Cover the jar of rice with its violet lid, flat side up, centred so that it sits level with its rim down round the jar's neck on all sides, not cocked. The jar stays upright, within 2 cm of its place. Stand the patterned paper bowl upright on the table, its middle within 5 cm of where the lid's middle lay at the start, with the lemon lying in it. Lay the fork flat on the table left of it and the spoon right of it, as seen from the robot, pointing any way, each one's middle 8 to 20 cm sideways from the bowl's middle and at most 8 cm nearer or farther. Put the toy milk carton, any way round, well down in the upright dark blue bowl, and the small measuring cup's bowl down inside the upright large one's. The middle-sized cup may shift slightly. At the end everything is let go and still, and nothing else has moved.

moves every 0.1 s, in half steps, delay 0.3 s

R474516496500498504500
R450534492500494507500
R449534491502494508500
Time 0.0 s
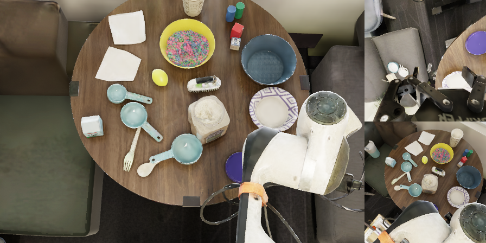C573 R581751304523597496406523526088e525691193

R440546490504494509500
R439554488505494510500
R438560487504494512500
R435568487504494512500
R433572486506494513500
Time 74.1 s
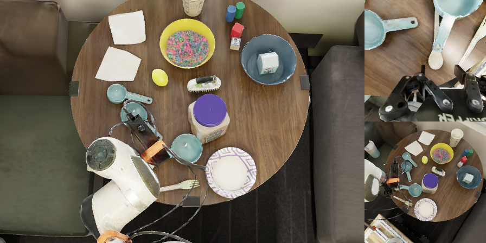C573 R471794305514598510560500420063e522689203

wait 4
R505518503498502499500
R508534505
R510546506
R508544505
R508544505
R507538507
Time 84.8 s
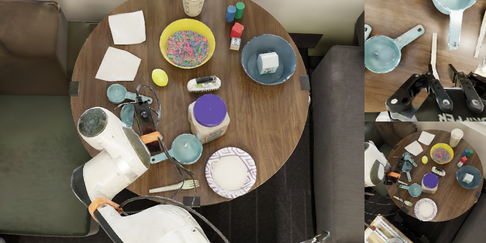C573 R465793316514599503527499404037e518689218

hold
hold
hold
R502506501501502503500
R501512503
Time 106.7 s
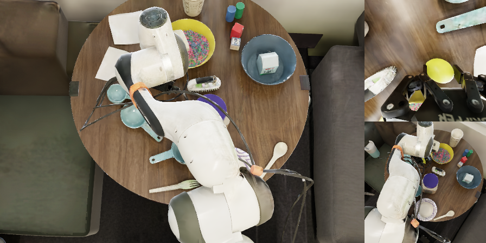C573 R483802381500600499409500540057e520712268

R502506497
R502506497
R502506497
R502506497
R503476495500500500490
R502446494500502500490
R503406473500508500490
R504372453500512500490
R505366413497516501490
R503376379496518502490
R502412362494518501490
R504442358494518501490
R506464359493518503490
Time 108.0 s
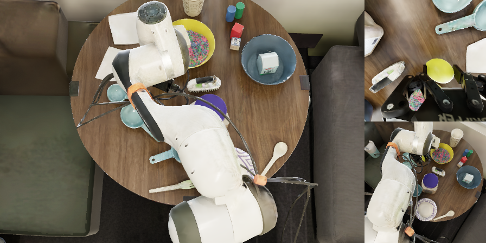C573 R484785376501600502410500544057e520706260

R503478393495514504490
R506482400497514505490
R507482403500514504490
R507482396500516504490
R504480415500514504490
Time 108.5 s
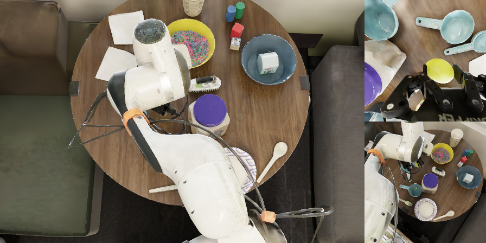C573 R485778356502600500413502550057e521695243

R509476414501514506490
R518476412501514506490
R525476404501514506490
R517478424501512506490
R526476424501514506490
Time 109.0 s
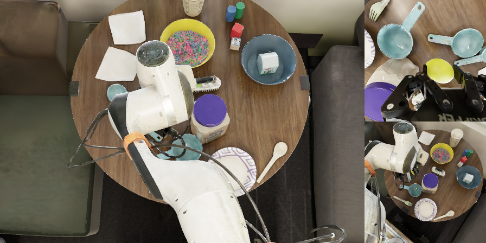C573 R488777342502600499416503555057e522691229

R536476424501514506490
R547474418501516506490
R536476435501512506490
R542474437501512506490
R548474438500512507490
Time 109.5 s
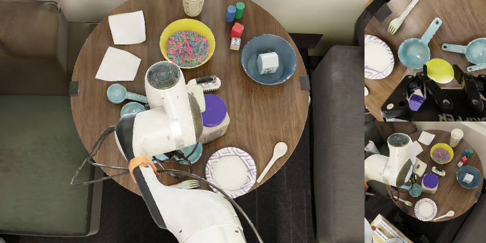C573 R494776330503600499419503559057e523689216

R562474435500512507490
R546476446500508507490
R550476447499506509490
R555476447497508508490
R566474447497508508490
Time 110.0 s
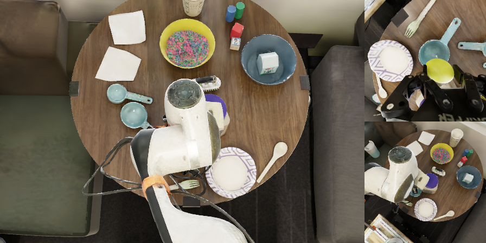C573 R507774320504600500424503565057e524689203

R550476458497506508490
R553482458498506506490
R558490456498506506490
R570496452497508505490
R555494461497506505490
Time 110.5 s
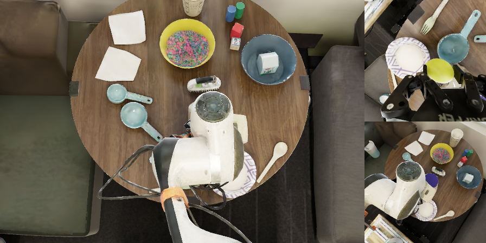C573 R519773314502600501428501569057e524690194

R551510464498506503490
R550526465499506502490
R556542467499506502490
R543530477
R531542484502504501490
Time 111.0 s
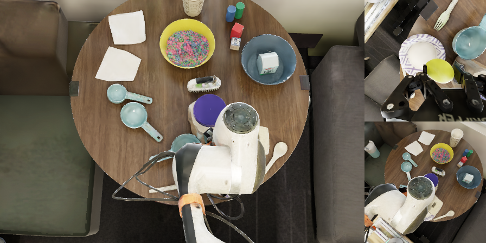C573 R530776308500600499432501573057e524692190

R521550492503506499490
R519558493503506499490
R515550495503506499490
R512542500
R508532505
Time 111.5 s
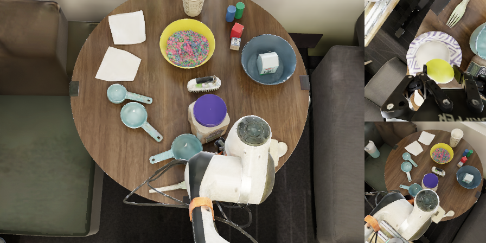C573 R536788304500600499435501576057e524692189

R506526506
R505520508
R506516509500504500490
R505506510
R505504510
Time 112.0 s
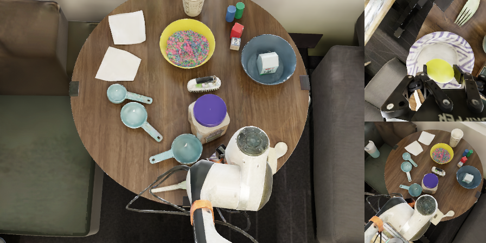C573 R536796303500600499435501576057e524692190

R505504510
R505508510
R505508510
R504504509
R504498509
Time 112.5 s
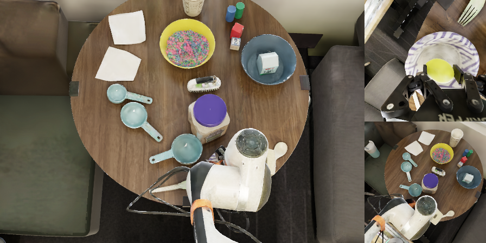C573 R537800303500600499436501576057e524691191

R505494510
R505494510
R505494510
R504494509
R504494509
R502494508
R503494507
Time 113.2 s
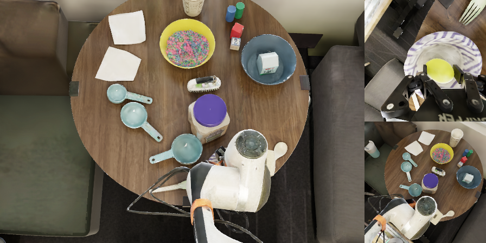C573 R537801303500600500436500577057e524691192

R501494503
R500496500
R499496497
R498498496
R499498494
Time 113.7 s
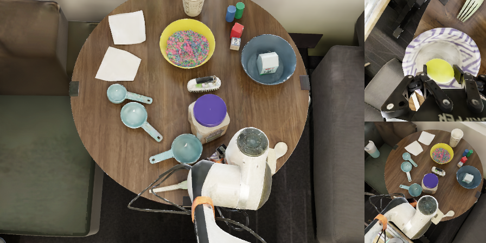C573 R537801304500600500437500578057e524691193

R499498494
R499498494
R498498496
R498498496
hold
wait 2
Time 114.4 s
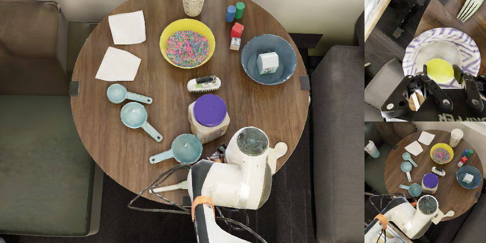C573 R537800304500600499437501578057e524691193

R498498499500500500522
R498498499500500500522
R498498499500500500522
R498500499500500500514
R498500499500500500505
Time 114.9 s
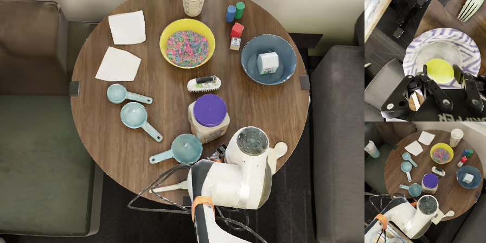C573 R537800304500600499437501578060e524691193

hold
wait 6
R500458500499504502500
R499414502498510503500
R496374507498516506463
R491350514498522511463
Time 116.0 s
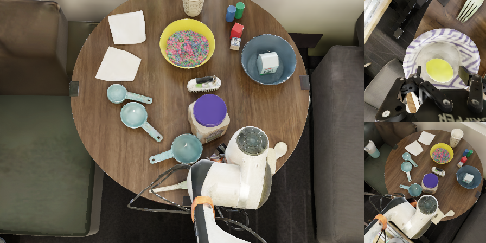C573 R537800304500600498437501578078e524691192

R484346521497526512467
R476350530497528517476
R463362548494528517486
R451374563493528519500
R441410579491524518500
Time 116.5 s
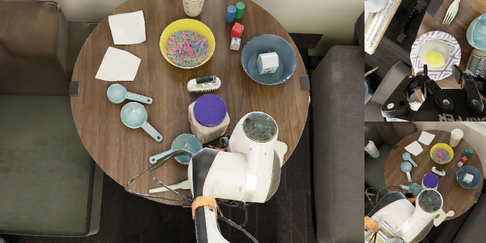C573 R536777304498600497446502584050e524692188

R434442590490522515500
R430466596489520514500
R428486599489518514500
R426498598489518514500
R425504597490518515500
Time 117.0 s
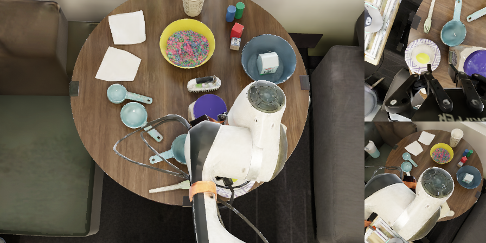C573 R528755312491600496461500592041e524690195

R443506575491512514500
R441512574491512514500
R438516577493514515500
R429520583493516515500
R442518570494512513500
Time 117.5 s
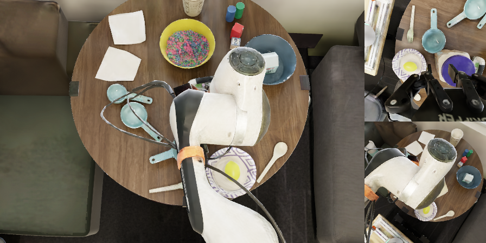C573 R517755325487599493471503596041e525689210

R443526575494512513500
R440532580494514513500
R432538589495516516500
R443532575496514514500
R444538578496514514500
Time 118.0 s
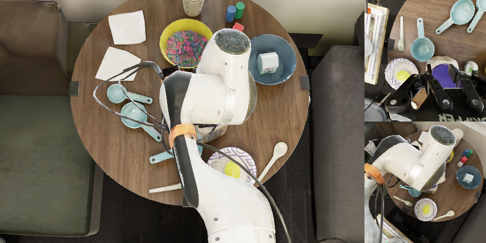C573 R508758335483598489479507598041e526690223

R442542581496516514500
R434548586496518514500
R445540572499514513500
R442546572496514514500
R441552574496516514500
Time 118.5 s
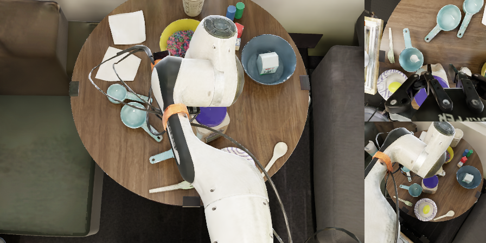C573 R500763344480597487487510599041e526692233

R435558580495518516500
R446548567496514514500
R445554565496514514500
R444558562496516514500
R441562560496518514500
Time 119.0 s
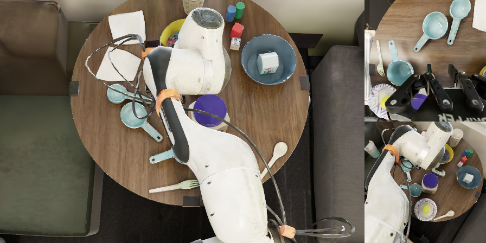C573 R491772353476596486495513599041e526695244

R447556554496516514500
R453552544497514512500
R460546537497512512500
R465540533500510512500
R469536527500510512500
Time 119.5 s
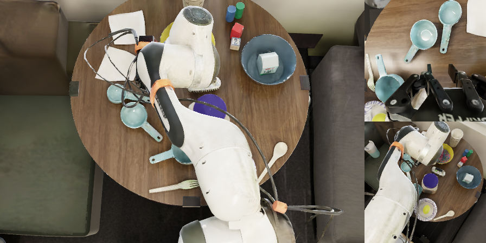C573 R483782360472595484503517598041e525700253

R471532527500510512500
R473528523500508512500
R476528523500508512500
R476526523501508510500
R476528523501508510500
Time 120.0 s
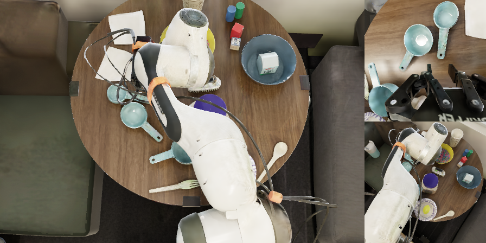C573 R480787361471594483506519598041e524702256

R477524521501508510500
R481520519501506510500
R484516518501506510500
R486512519502506508500
R486510519502506508500
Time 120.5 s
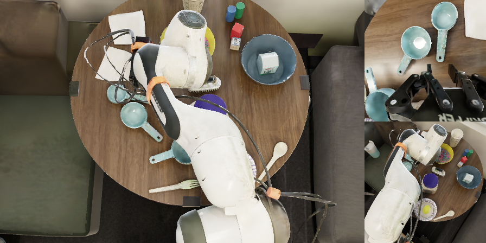C573 R479790362470594483507520598041e524703258

R486510519502504508500
R489510514502504508500
R493508512501502506500
R497504508
hold
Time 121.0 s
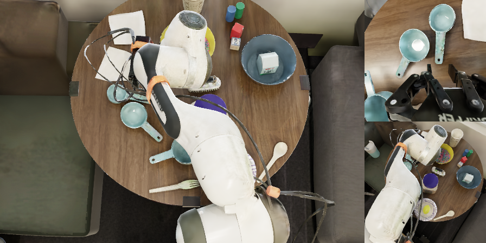C573 R477791363467593484509520598041e524704259

R502496501
R503496499
R503498499
hold
R502500497
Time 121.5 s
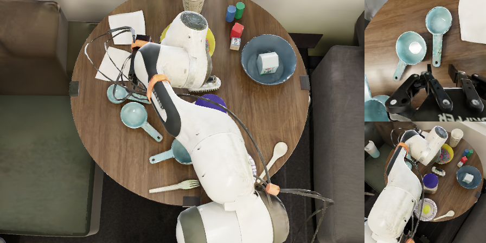C573 R476792364466593484510520597041e524704260

R500500496
R500500496
R500500496
R500500496
R500500496
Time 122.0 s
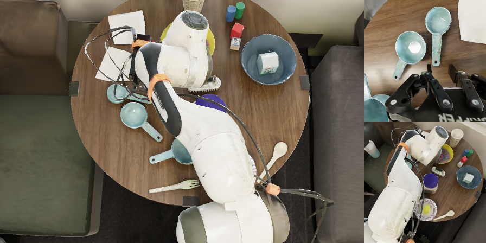C573 R477792365465593485509520598041e524704260

R500500496
R500500496
R502500497
R502500497
R502500497
R500500496
R493518493
R486532491
R482542491
R484536499
R483534504
R484530507
R486528508
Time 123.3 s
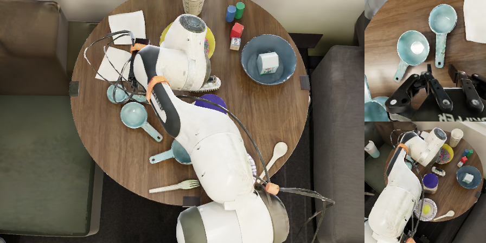C573 R476795362466592483508522597041e524705260

R486524508
R487524509
R487522509
R487520509
R487518509
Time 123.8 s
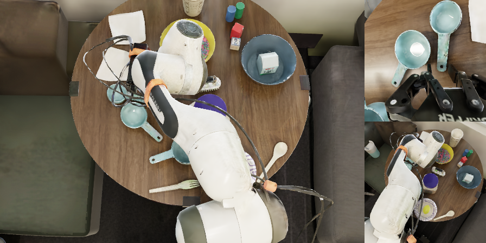C573 R474800361465592482508522597041e524705260

R489518510
R491514511
R491512511
R493508512504500500460
R493506512504500500460
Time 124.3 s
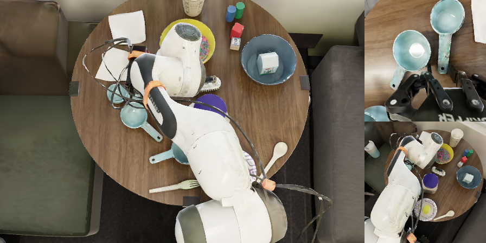C573 R473802361465592482508522597041e524705261

R493506512504500500463
R493506512504500500473
R494506510503500499482
R496506507503500499492
R498504503
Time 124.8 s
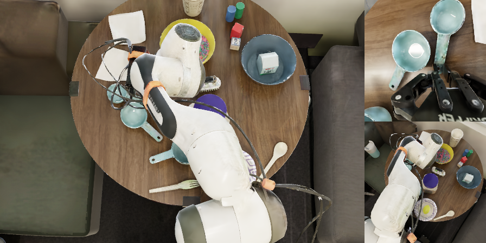C573 R473803361465592483508521597009e523705261

R501504503
R502506501
R502504501
R502504501
R503504499
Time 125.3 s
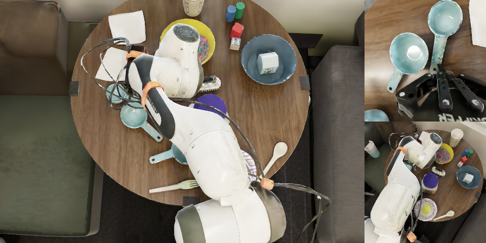C573 R472803362465592484508520598000e523705261

R503504499
R503504499
R501504498
R501504498
R501504498
R501504498
R501504498
R501504498
R501504498
R501504498498500499540
R501504498498500499540
R501504498498500499538
R501502498498500499529
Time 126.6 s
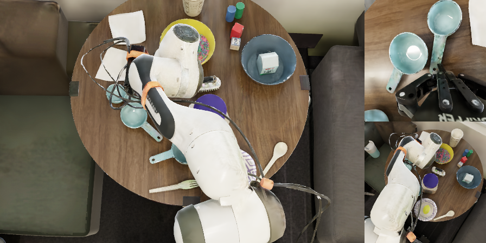C573 R472803362465592484508520598002e523706261

R501498498500500500520
R501496498500500500511
R503496499
R503496499
R503496499
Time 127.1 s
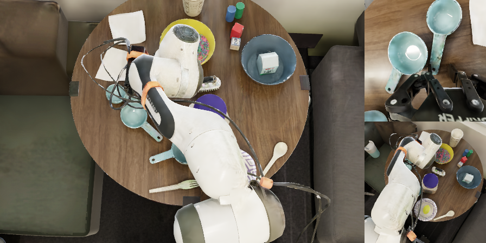C573 R472804362465592484508520598042e523706261

R503496499
R503496499
R503496499
R503496499
R503496499
R508478503
R516460505
R524432510
R531410510
R525426506
R515452502
R506480499
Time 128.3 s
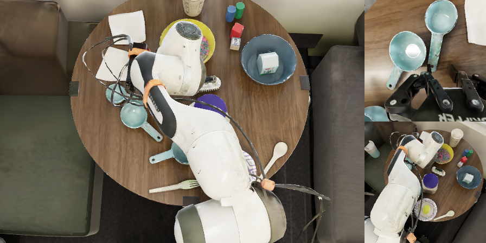C573 R474799364465592485509519598042e523705261

R500496496
R499498497
R499498497
hold
hold
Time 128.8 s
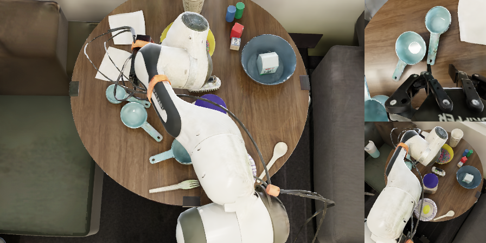C573 R476792365465592485509519598042e524704259

hold
hold
R501502503
R501504503
hold
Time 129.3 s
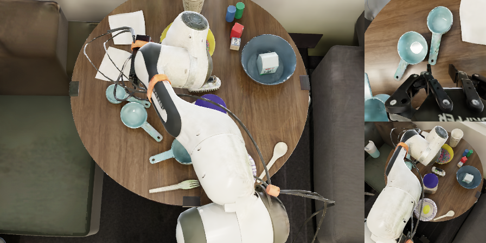C573 R476791364465592484508520598042e524704259

hold
hold
hold
hold
R499502490509490494500
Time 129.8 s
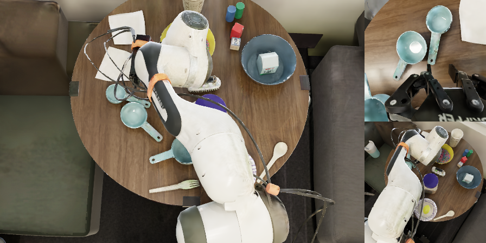C573 R477792364465592484508520598042e524704259

R501506479518478490500
R500512474526468485500
R502518466531462484500
R505526465530460483500
R509532468530460483500
R509544475522470488500
R508554479516482493500
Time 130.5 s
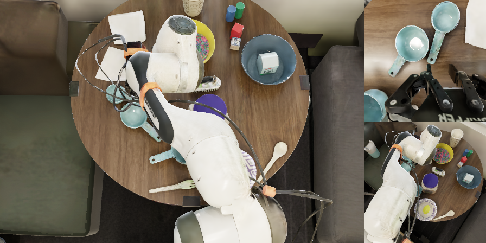C573 R476794363474596489496511599042e523703257

R508550484510490499500
R509544486507492500500
R508530491507494500500
R506524494506494502500
R500516500506494502500
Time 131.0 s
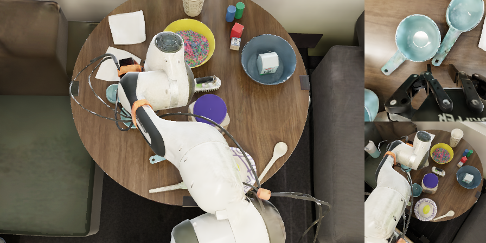C573 R476803360482598494483503599042e521701254

R493512503506494502500
R486508508506496502500
R479508511504496500500
R477506518504498500500
R477504526504502500500
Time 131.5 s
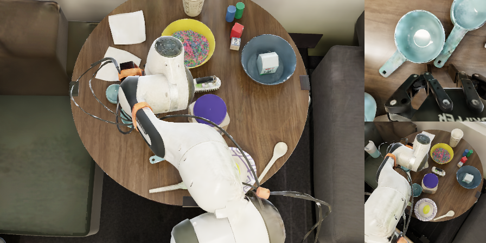C573 R475805360482598494483503598042e521702255

R478504531503506502500
R481504533503508502500
R487504528503506502500
R490504524503506502500
R488502523503506502500
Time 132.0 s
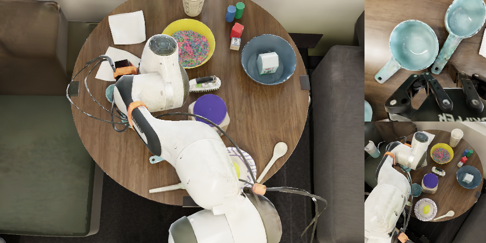C573 R472805362481598495483502599042e520703257

R486502522503506502500
R487502520502506501500
R487502520
R490502520502506501500
R493504515
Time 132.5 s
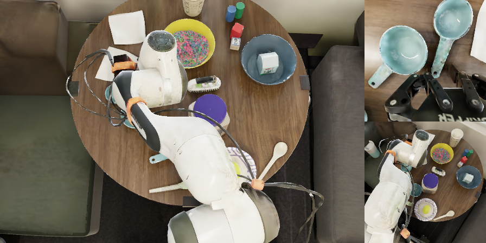C573 R470805366480598496487501599042e520705259

R496504510
R498502506
R500502504
hold
hold
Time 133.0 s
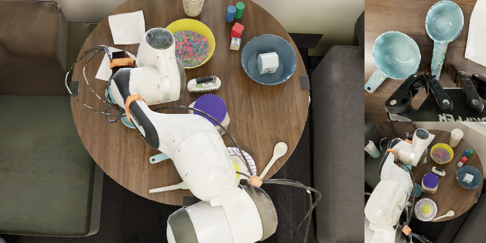C573 R468805368479598497490501599042e519706261

hold
hold
hold
hold
R499500502502500501460
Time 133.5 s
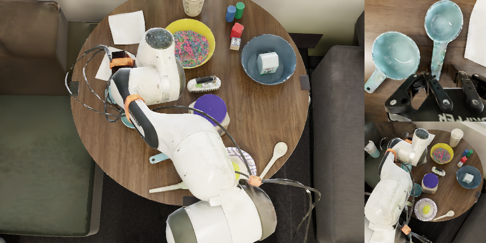C573 R468805368480598497490501599042e519706261

R499500502502500501460
R500500500502500501462
R499502497500500500472
R500502496500498500479
R500502496500498500479
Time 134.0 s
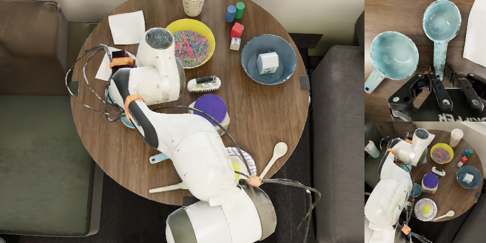C573 R468805369480598498490500600021e519706261

R500502496500498500479
R500502496
R500502496
R500502496
R500502496
R500502496
R500502496
R500502496
R500502496
R500502496
R500502496
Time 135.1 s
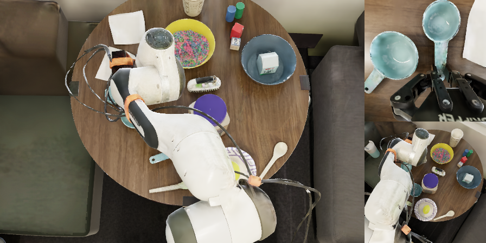C573 R468805369480598498490500599021e519706261

R500502496
R500502496
R503474495497504498490
R505444492496508495490
R522408473494518491490
R538372458492526486490
R557356439491532480490
R570356426492536476490
R577368416493536477490
